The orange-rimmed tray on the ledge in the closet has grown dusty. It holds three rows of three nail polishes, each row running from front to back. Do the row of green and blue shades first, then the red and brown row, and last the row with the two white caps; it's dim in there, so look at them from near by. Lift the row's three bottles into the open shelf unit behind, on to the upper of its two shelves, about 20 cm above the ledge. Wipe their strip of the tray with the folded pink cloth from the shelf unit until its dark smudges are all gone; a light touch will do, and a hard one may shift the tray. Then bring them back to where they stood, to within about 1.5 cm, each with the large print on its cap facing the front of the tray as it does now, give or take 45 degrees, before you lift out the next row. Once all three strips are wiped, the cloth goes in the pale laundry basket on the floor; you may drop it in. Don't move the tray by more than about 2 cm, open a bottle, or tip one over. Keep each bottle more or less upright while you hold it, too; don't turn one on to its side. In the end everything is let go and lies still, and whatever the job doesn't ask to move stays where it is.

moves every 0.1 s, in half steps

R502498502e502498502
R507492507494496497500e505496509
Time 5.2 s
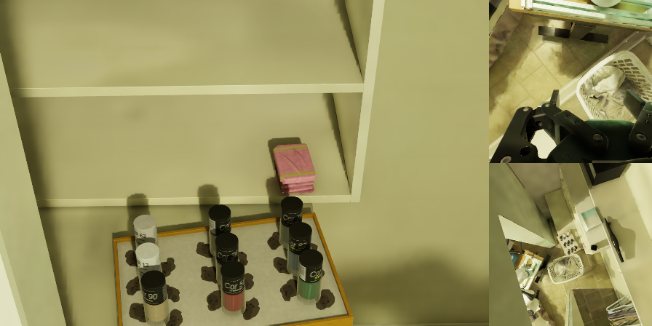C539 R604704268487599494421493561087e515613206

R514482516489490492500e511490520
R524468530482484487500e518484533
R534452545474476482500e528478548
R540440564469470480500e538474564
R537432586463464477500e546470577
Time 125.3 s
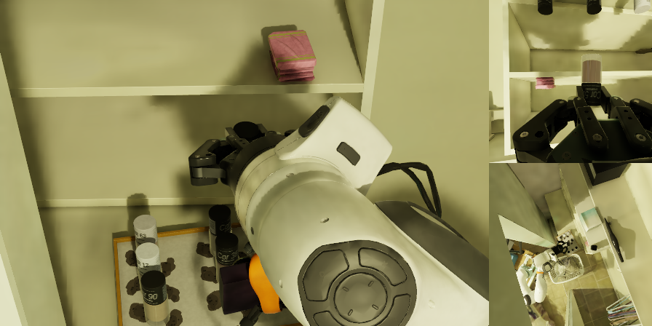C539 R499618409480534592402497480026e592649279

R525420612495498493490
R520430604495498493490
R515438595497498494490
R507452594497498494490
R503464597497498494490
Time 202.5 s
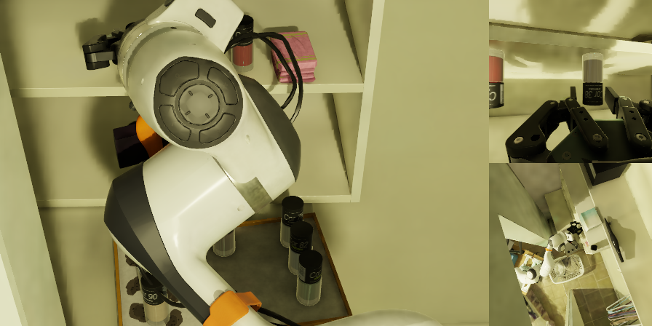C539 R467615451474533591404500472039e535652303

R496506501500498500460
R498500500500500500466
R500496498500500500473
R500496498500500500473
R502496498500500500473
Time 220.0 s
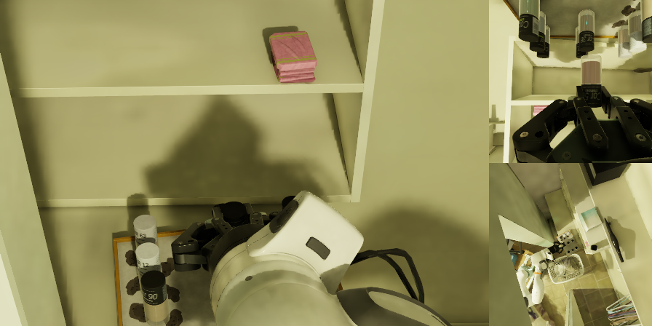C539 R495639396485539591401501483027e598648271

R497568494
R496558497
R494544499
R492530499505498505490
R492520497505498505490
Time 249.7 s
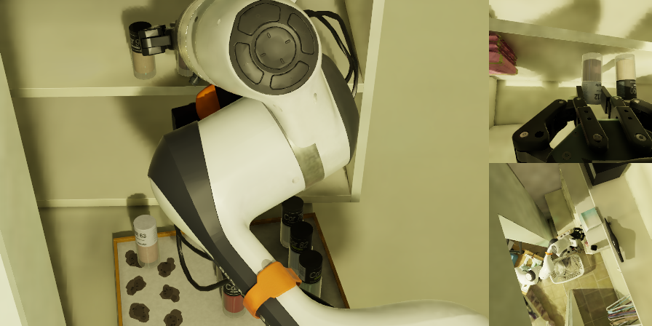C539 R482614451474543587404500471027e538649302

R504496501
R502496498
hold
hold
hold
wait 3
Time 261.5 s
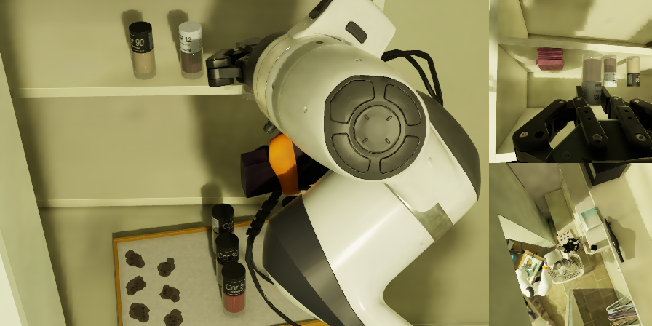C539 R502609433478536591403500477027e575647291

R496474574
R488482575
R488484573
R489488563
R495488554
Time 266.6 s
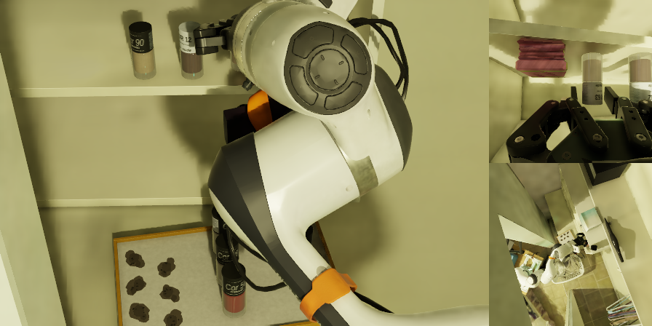C539 R498615454480538590402501478045e549651302

R498504500
hold
hold
hold
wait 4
R502498486
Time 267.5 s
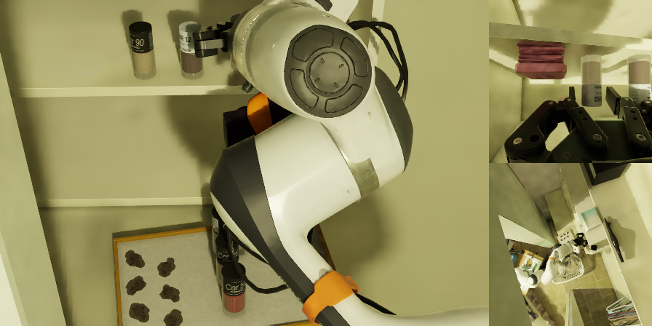C539 R498615454480538590402501478047e551651302

R506498471
R518500442
R529502419500502500500
R534506418
R548514418495508495513
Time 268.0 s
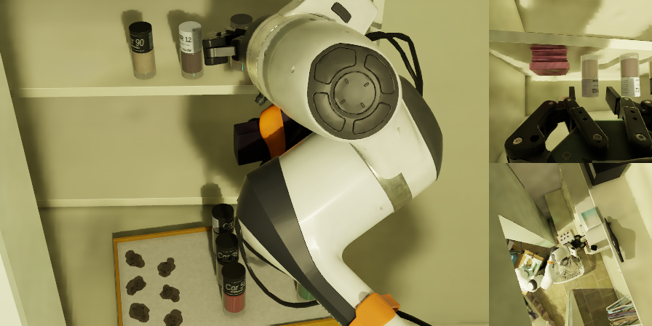C539 R501613446479536591403498478048e564650298

R553522423493512495513
R554524431491516493510
R546520442491514493500
R542518455493514493507
R539516465493514493507
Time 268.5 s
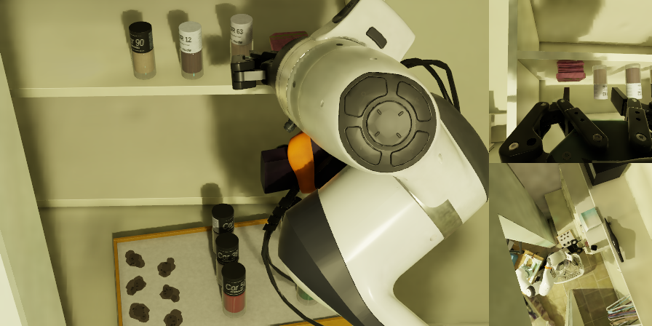C539 R510615436483539591402498483062e576649291

R538516473493514493507
R535514479493514493500
R529510482495512495500
R521508491495510495500
R516506498497508495500
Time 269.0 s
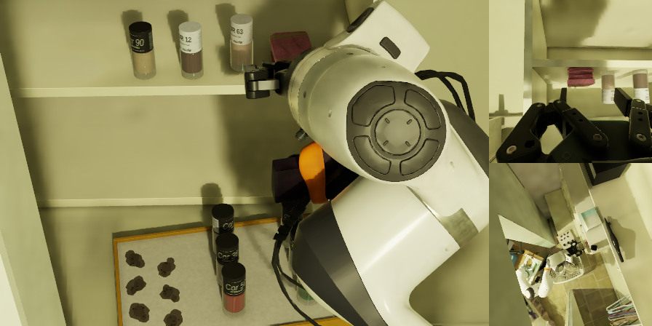C539 R514617434487540590401498486067e579648289

R513506506497508494500
R513508510497508494500
R513506512497508495500
R511504510497508495500
R511500508497508495500
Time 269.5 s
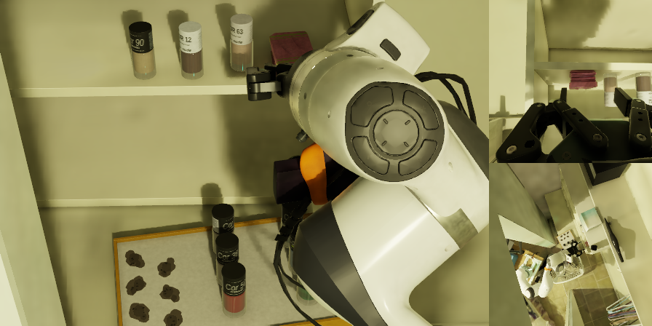C539 R514618435487541590401498487067e579648289

R509498505497508495500
R509498505497506495500
R509498505499506496500
R507498505499506496500
R506498503499506496500
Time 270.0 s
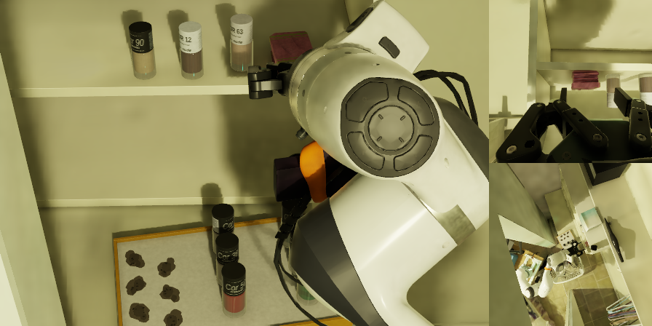C539 R515618436490542590401499489067e578648289

R504496501
hold
hold
R498504500
R498508500
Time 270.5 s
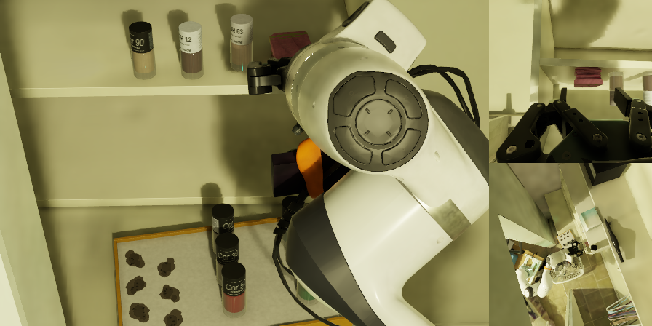C539 R516617436493542591400501491067e577646289

R496506499
R496504497
R496502497
R496502497
hold
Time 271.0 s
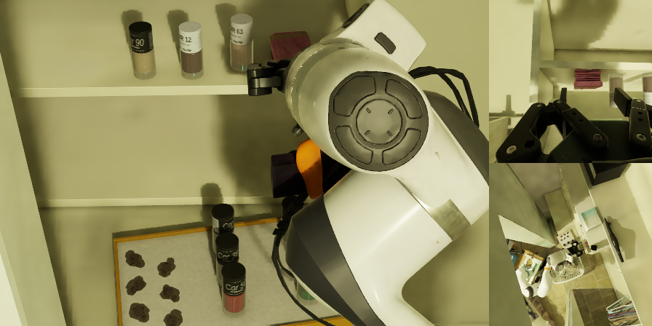C539 R516618436492542590400501491067e577646289

hold
R496506514
R496510530
R493516552500496500500
R490520571
R488518575502494500500
R488514573504492499500
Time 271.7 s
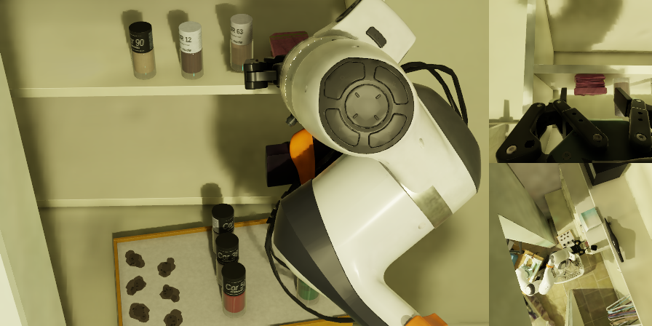C539 R515621443492544589400499492067e572648293

R493508553504492499500
R497504536506494497500
R501500524506494497500
R502500518506496497500
R502502516505496497500
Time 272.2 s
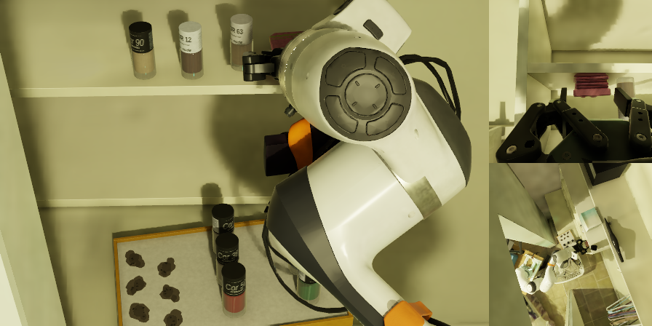C539 R514621447491544590400498491067e568649296

R498504514505496497500
R496504514505496497460
R497506510502496498460
R499504506502498498460
R502500502500500500460
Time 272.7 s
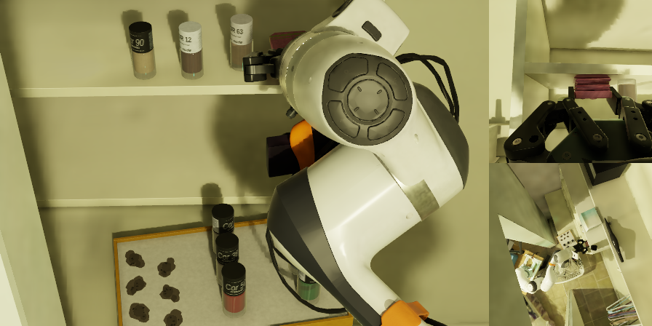C539 R514622449490542590401500489048e567651297

R502498498500500500460
R500498498500500500460
R500498498500500500460
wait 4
R501484490
R502468484
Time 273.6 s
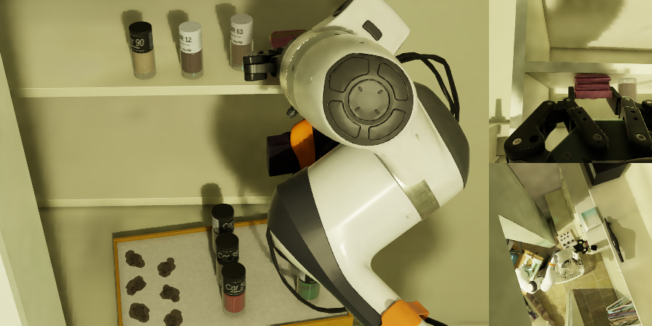C539 R514621449490542590401500489048e567650297

R506452458
R511444437
R516460411
R517482393495504495490
R516504383492504497490
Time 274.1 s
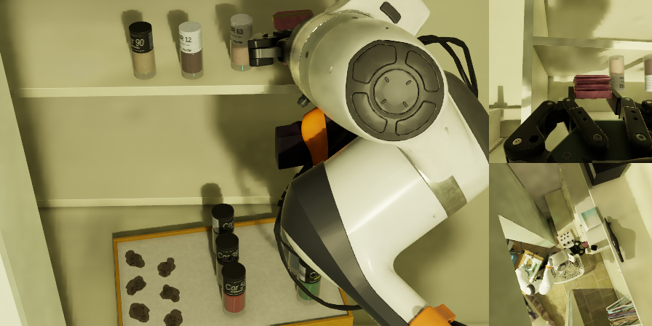C539 R515610439488539591401500486048e573647292

R513520409492506499490
R505530408492506499490
R497534403492504501490
R491532392492504501490
R494528408492504501490
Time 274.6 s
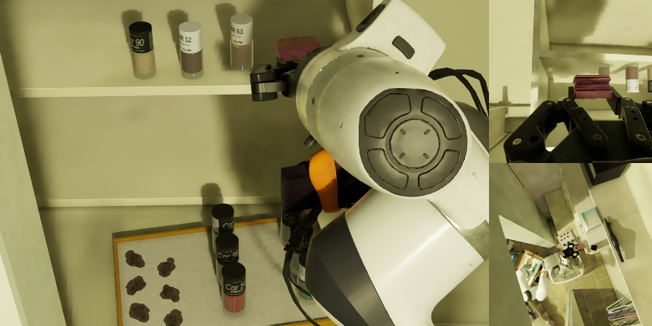C539 R515611424487539591401501486048e584645283

R480536414492502501490
R463544420492500501490
R447552418492498503490
R459544434494498503490
R456544439494498503490
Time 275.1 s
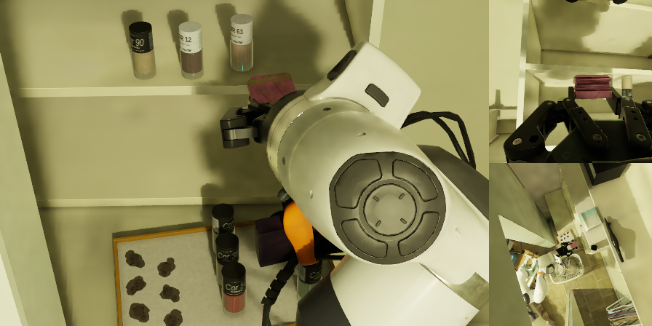C539 R507616413484540590402502482048e589645278

R451546443494496503490
R439550441495494503490
R451542449495496503490
R449540448497496504490
R447538448497496504490
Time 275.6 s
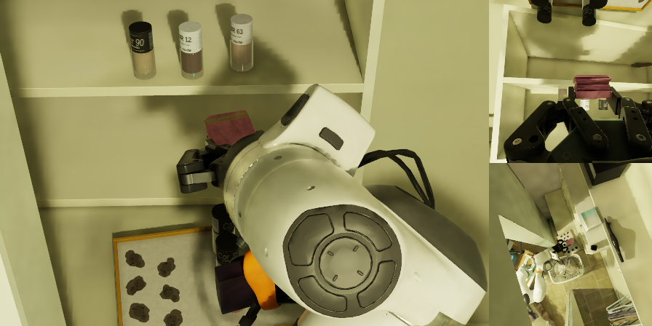C539 R495623406479542588403502476048e590645277

R439540445499496504490
R454532455
R450534455499496504490
R446536454499494504490
R436542451501494506490
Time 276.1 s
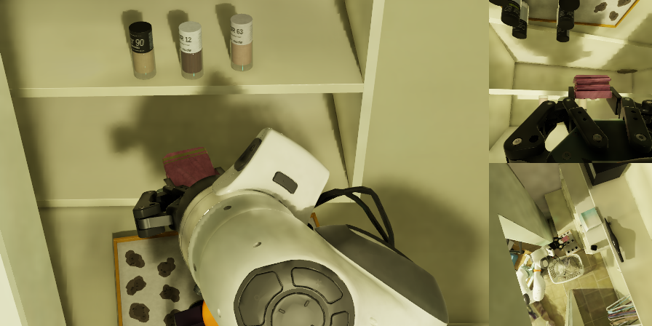C539 R484630398475543587404503472048e590645278

R449532461501496506490
R452548465501496506490
R458562470501496506490
R458574470501496506490
R467588475499496506490
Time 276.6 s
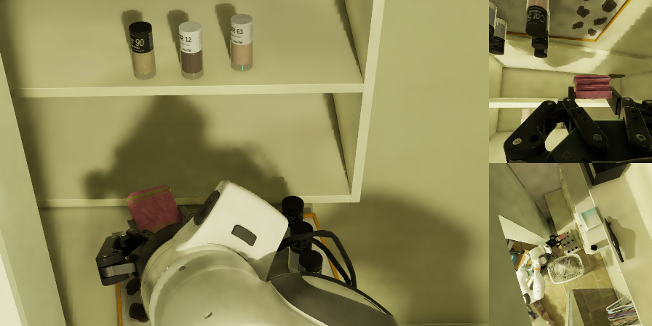C539 R475639393472543586405503468048e590646278

R479594479499498506490
R488588484499500506490
R496580487499500506490
R500568486501500506490
R504556486501502506490
